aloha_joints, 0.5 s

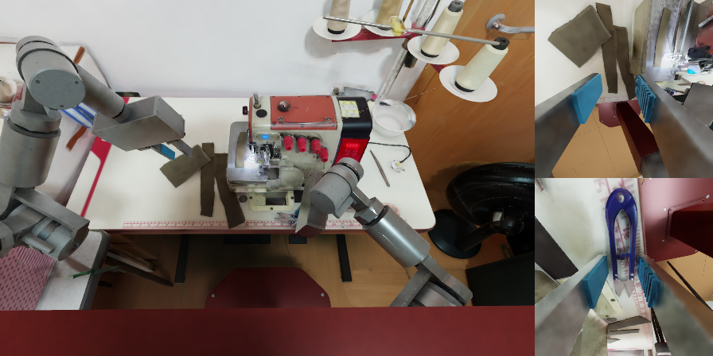R joints 123 -107 48 71 17 -95 -28, 317 -90 17, 5 20 -98, -97 24 0, 33. L joints -126 -86 124 -107 -36 114 -54, 415 209 210, 14 -30 -94, 1 -95 30, 38. Torso joints 194. Base. Head 0 60. Camera 61 -1 709, 49 0 -87, -1 -100 0
[-2.201, -1.505, 2.160, -1.875, -0.629, 1.993, -0.934, 0.52, 2.148, -1.864, 0.829, 1.232, 0.299, -1.651, -0.484, 0.45, 0.194, 0.000, 0.000, 0.000, 0.000, 1.046]

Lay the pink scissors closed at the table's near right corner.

[-2.201, -1.505, 2.160, -1.875, -0.629, 1.993, -0.934, 0.51, 2.143, -1.801, 0.888, 1.366, 0.312, -1.749, -0.483, 0.73, 0.194, 0.000, 0.000, 0.000, 0.000, 1.044]
